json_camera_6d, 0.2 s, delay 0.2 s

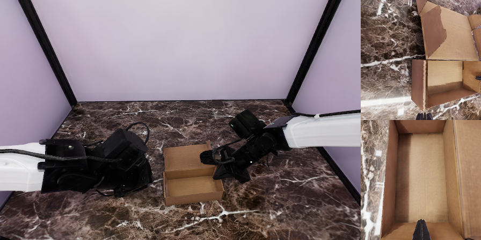R 114 179 585, -59 64 48, -7 -64 77, 0. L -87 167 522, 41 33 85, 86 -45 -23, 0. Camera 580, -1 -76 -65
{"right": {"position": [0.114, 0.179, 0.585], "rotation": [-0.801, -0.420, -0.426, -0.072, -0.639, 0.766], "gripper": 0.000}, "left": {"position": [-0.087, 0.167, 0.522], "rotation": [-0.307, -0.827, 0.471, 0.860, -0.453, -0.234], "gripper": 0.000}}

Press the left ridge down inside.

{"right": {"position": [0.115, 0.177, 0.585], "rotation": [-0.804, -0.417, -0.423, -0.074, -0.636, 0.768], "gripper": 0.001}, "left": {"position": [-0.087, 0.166, 0.522], "rotation": [-0.307, -0.828, 0.470, 0.860, -0.452, -0.235], "gripper": 0.000}}
